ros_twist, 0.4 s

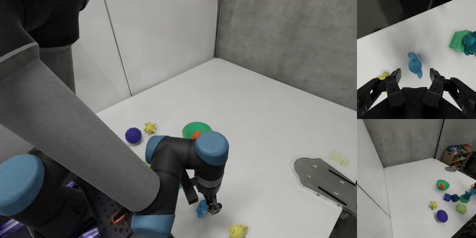R 375 -248 120, 0 0 -100, 35 94 0, 62. Camera 162 -397 728, 45 57 -68, 75 -65 -5

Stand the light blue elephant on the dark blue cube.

twist: {linear: {x: -0.001, y: 0.000, z: -0.034}, angular: {x: -0.01, y: 0.01, z: -0.02}}
gripper: {position: 0.062}
